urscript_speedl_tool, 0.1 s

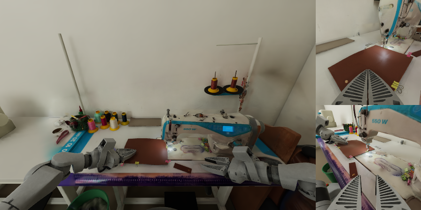R 234 533 427, -66 49 57, 65 0 76, 40. L -137 563 525, 66 44 60, 67 1 -74, 0. Base. Camera 583, 0 45 89, 100 0 0

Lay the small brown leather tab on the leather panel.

speedl(in_tool([0.035, -0.038, 0.032, 0.17, -0.02, -0.12]), a=5) # right
rq_move(166) # right
speedl(in_tool([0.000, 0.000, 0.000, 0.00, 0.00, 0.00]), a=5) # left
rq_move(255) # left
set_base([0.000, 0.000, 0.00])
